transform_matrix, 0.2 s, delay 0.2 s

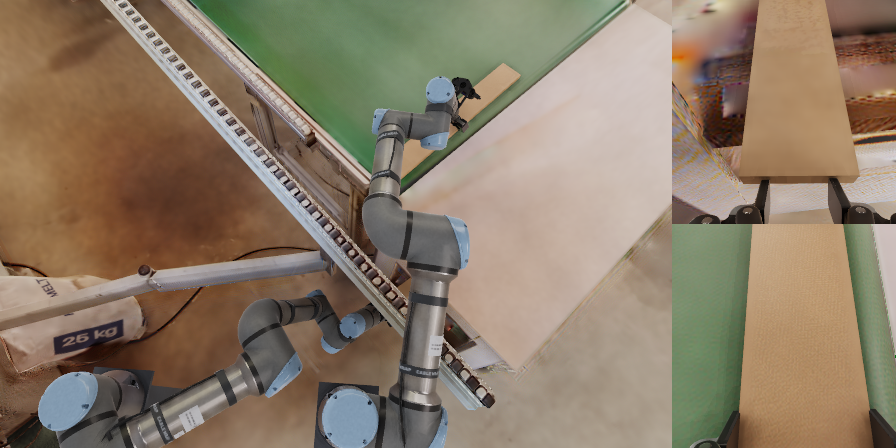R 953 -620 446, 35 -34 -87, -69 -72 1, 82. L 397 -469 12, 43 -52 -74, -78 -63 -1, 43. Camera 21 -275 1606, 41 2 -91, 6 -100 0
right matrix: 0.630 -0.691 0.353 0.953 -0.600 -0.722 -0.344 -0.620 0.493 0.005 -0.870 0.446; gripper: 0.082
left matrix: 0.464 -0.776 0.427 0.397 -0.577 -0.631 -0.519 -0.469 0.673 -0.006 -0.740 0.012; gripper: 0.043

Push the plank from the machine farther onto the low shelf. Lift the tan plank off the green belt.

right matrix: 0.630 -0.691 0.353 0.930 -0.600 -0.722 -0.344 -0.617 0.493 0.005 -0.870 0.527; gripper: 0.041
left matrix: 0.464 -0.776 0.427 0.429 -0.577 -0.631 -0.519 -0.507 0.672 -0.006 -0.741 0.012; gripper: 0.044
